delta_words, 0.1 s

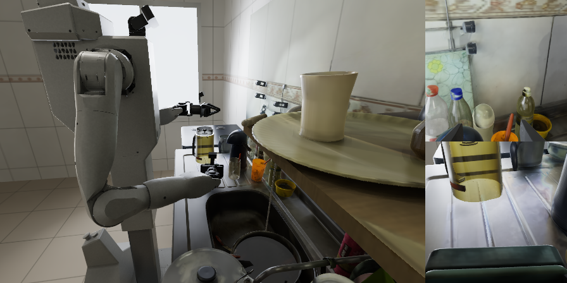R -4 530 1025, -1 22 98, 100 4 0, 74. L 28 233 1155, 98 -1 -18, -18 1 -98, 43. Camera 784, 0 34 94, 100 0 0

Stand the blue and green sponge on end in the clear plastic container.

R left 2 down 6 away 1 tipaway 0 close 6 L right 0 tipaway 0 open 1
